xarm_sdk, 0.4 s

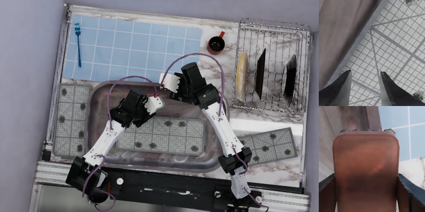R 412 -2 176, 19 48 -85, 98 -11 16, 52. L 290 139 89, 20 -47 -86, -78 -61 15, 28. Camera 148 55 1505, 14 2 -99, 13 -99 0
right.set_servo_cartesian([412.5, -1.8, 176.5, 169.4, -29.7, 88.9])
right.set_gripper_position(518)
left.set_servo_cartesian([289.6, 138.9, 88.7, 169.9, -29.5, -47.2])
left.set_gripper_position(282)

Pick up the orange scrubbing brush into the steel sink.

right.set_servo_cartesian([359.1, 26.8, 138.1, 178.8, -32.0, 93.9])
right.set_gripper_position(114)
left.set_servo_cartesian([267.0, 214.2, 83.2, 173.4, -12.3, -15.2])
left.set_gripper_position(300)
